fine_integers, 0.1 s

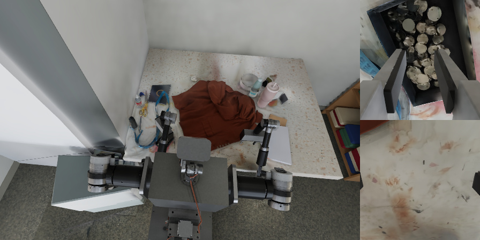R 391 -417 72, 1 -1 -100, 0 -100 1, 82. L 391 172 68, 0 1 -100, -75 -66 -1, 21. Camera -184 34 1302, 50 3 -86, 9 -100 2
39067,-41693,7227,31355,31,120,8197,39092,17224,6780,-28527,12964,0,2104

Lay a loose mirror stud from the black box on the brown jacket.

39068,-41692,7227,31344,22,110,8198,39075,17224,6774,-30137,8587,16,1974
